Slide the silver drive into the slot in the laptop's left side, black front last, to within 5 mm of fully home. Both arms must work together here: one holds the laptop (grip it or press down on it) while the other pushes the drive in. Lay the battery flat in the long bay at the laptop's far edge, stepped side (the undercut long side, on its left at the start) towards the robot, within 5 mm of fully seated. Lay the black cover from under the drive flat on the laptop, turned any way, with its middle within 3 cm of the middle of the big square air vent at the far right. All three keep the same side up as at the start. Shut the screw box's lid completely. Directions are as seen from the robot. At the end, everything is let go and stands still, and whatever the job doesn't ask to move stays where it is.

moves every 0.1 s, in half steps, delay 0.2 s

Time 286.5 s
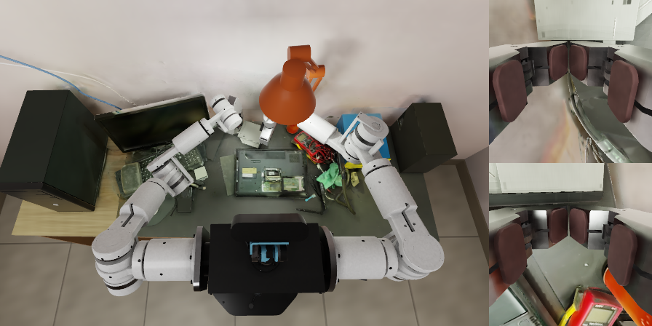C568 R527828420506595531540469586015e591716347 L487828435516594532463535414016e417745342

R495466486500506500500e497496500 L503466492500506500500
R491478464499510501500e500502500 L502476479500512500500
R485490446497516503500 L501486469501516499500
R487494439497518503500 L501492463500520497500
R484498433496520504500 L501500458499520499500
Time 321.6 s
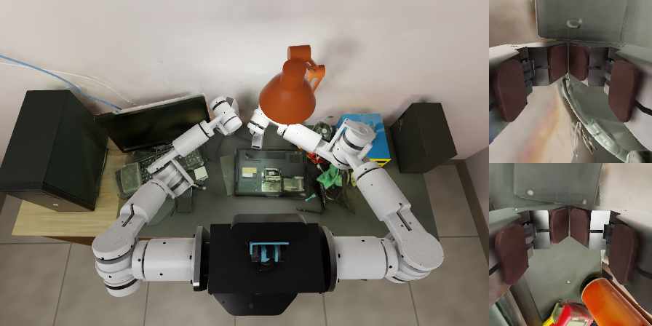C568 R517827423510589545519454587015e583721344 L481828434510594533467535412015e417748341

R529474476 L536476474
R546484465500502500500e559512516 L554484464499504496500
R555492457e566516515 L562492455497506494500e511506498
R557496452499504501500 L564496454497504494500
R560496452500504500500 L565498456497502494500
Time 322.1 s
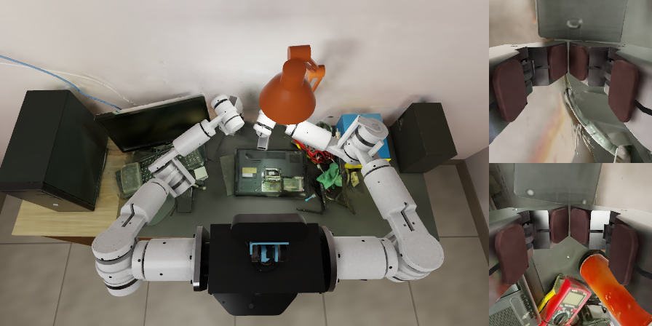C568 R525819416510589545519454587015e593719347 L489820428514594532466535413015e419747342

R560496455501504501500 L567498454497504494500
R560498455 L567498454499504493500
R562498455500504500500 L568498456499504493500
R564498457 L568500456496504493500
R561498460500504500500 L571498459496504493500
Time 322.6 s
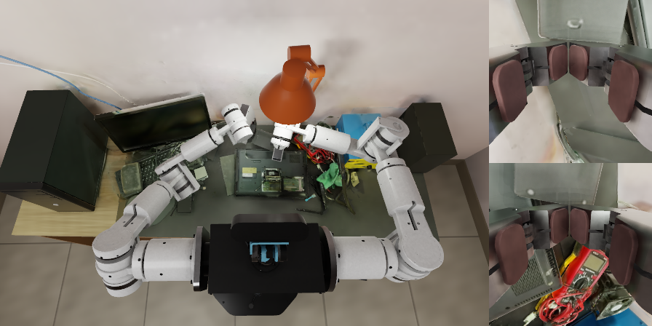C568 R542818402512589544523454586015e611721350 L506820417520593530465535413015e424749340

R564498460 L571500459496504493500
R564498460500504500500 L572500460496504493500e524494497
R565500461 L573500461496504493500e523492498
R565500461501504501500 L569500463496504493500
R566500463 L571502461495504491500
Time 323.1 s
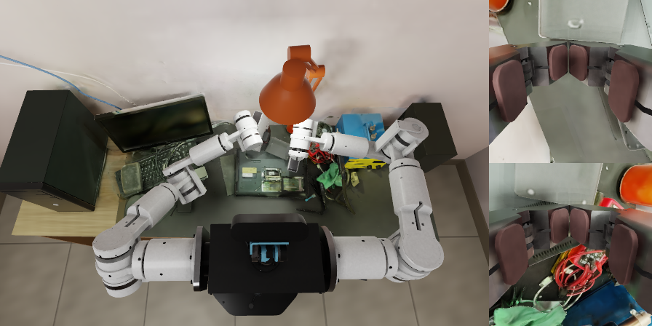C568 R559818390514589543526455585015e626721349 L524820406526593525464534413015e432750338

R562502464500504500500 L568502464495504491500
R556502467e546478490 L565502467496502493500
R533508483e527478494 L539508480
R511512500 L514514492e496502501
R500512500 L504514496e490500504
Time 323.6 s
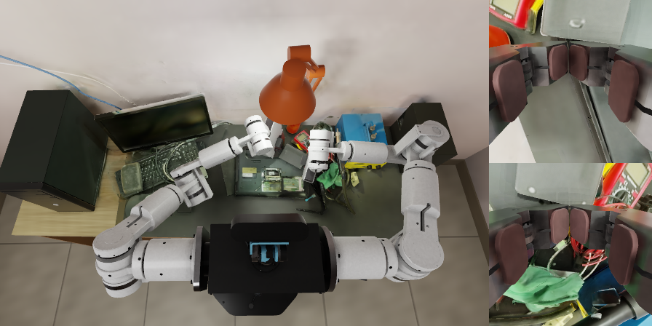C568 R575820379514590542528456585015e639719346 L541821397533592521464533413015e439749336

R500510500 L501510499
R499504501e497486503 L501504499
Re496482504
hold
L504498499
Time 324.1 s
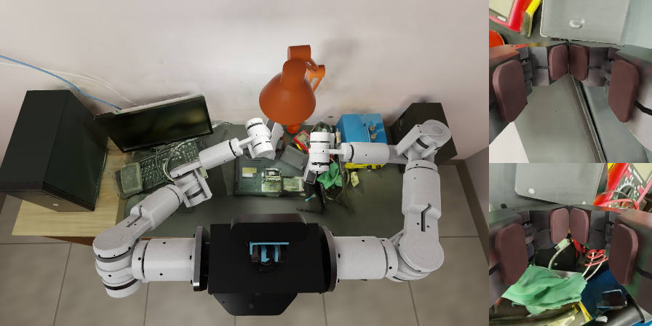C568 R576822379515589542528455585015e640718346 L541824397533592521464533413015e438749336

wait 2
R499502501 L501500499
R499506501 L503502497
R500508500 L501502499
R500510500e497486503 L500500500
R503506497e499476501 L497498503
R510498499 L493498504
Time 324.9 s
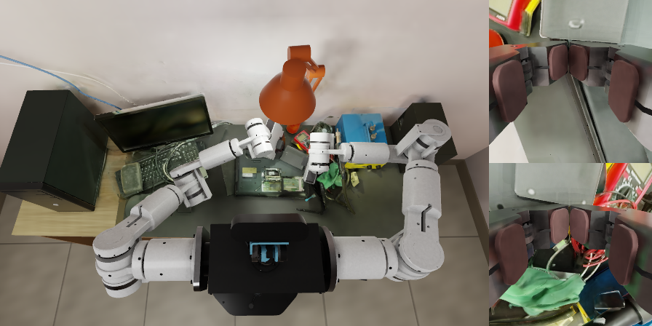C568 R576823380514589543528455585015e641717346 L541824397533592521464533413015e438750336

R510496499 L493496504
R511496498 L493494504
R509480497 L490478507
R504464499e500454500 L488464508
R503452503e499442501 L483450511
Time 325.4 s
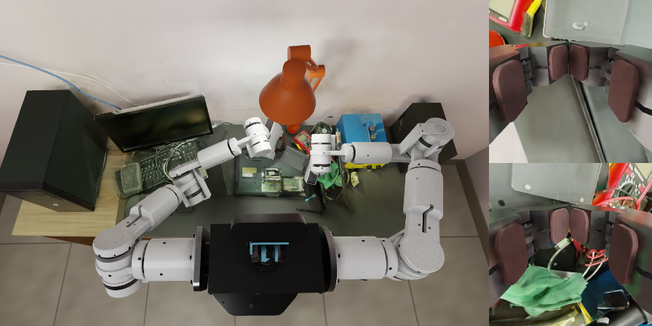C568 R577823379514589543528455585015e642713346 L541822397534592520464533413015e437749336

R505444506 L477444513
R501452504 L475452515
R498460504 L480460513e478472518
R499480501e496474498 L490478507e484480512
R501496501e497482500 L494492505
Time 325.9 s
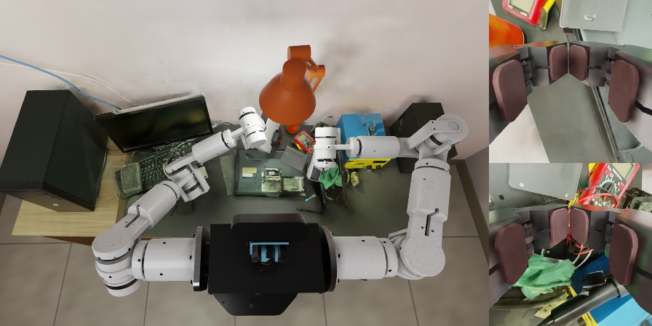C568 R577811379514589543529455585015e643703345 L536810399534592520464533413015e434744339

R504498502
hold
hold
hold
hold
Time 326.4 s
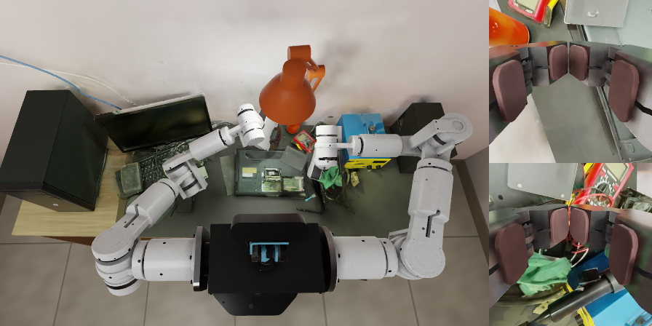C568 R577809379513589543529455585015e643700345 L534808401534592521464533413015e433741341

hold
hold
hold
hold
hold
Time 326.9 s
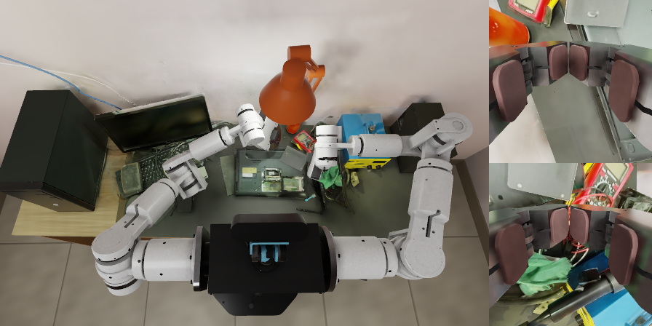C568 R577809379513589543529455584015e643700345 L534808401534592521464533413015e433741341

hold
hold
hold
hold
